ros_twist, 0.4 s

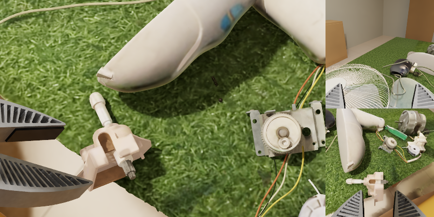R 572 -159 71, 66 12 -75, 41 -88 22, 53. L 345 259 194, 94 0 -34, 1 -100 1, 119. Camera 666 -386 796, -1 35 -94, 100 0 -1

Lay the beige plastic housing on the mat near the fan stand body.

right_twist: {linear: {x: -0.005, y: 0.007, z: -0.015}, angular: {x: 0.00, y: 0.00, z: 0.00}}
right_gripper: {position: 0.054}
left_twist: {linear: {x: 0.000, y: 0.000, z: 0.000}, angular: {x: 0.00, y: 0.00, z: 0.00}}
left_gripper: {position: 0.119}
